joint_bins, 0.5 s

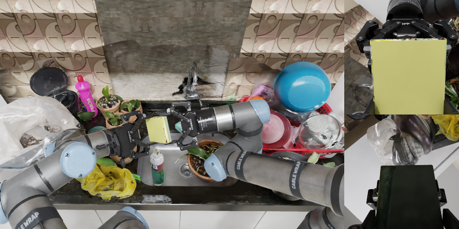R joints -49 -91 -128 18 141 115, 333 82 388, -6 97 -22, -64 -20 -74, 88. L joints -47 -46 -132 -131 17 179, 356 105 362, 52 -82 -23, -64 -19 -74, 81. Camera -155 46 957, 70 0 -72, 1 -100 0

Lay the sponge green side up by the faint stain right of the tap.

128 128 128 129 128 128 106 128 128 128 128 128 128 121
